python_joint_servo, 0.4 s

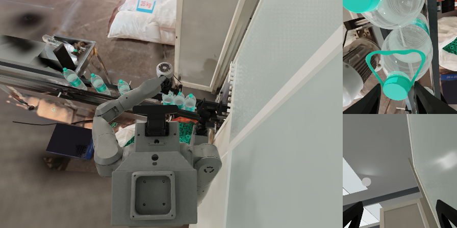R joints 25 5 -6 147 -8 40 0, 291 -278 705, 30 -17 94, -6 -99 -16, 89. L joints 58 24 -69 -93 -39 31 85, 621 -38 343, 29 -7 -95, -83 48 -29, 40. Camera -189 -46 1488, 47 -2 -89, -2 -100 1
right.servo_j([0.428, 0.083, -0.106, 2.560, -0.146, 0.698, -0.009])
right.gripper.move(0.089)
left.servo_j([1.019, 0.421, -1.196, -1.615, -0.689, 0.543, 1.489])
left.gripper.move(0.040)

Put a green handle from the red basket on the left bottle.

right.servo_j([0.430, 0.083, -0.105, 2.557, -0.143, 0.698, -0.007])
left.servo_j([1.126, 0.360, -1.270, -1.434, -0.501, 0.483, 1.590])
left.gripper.move(0.000)
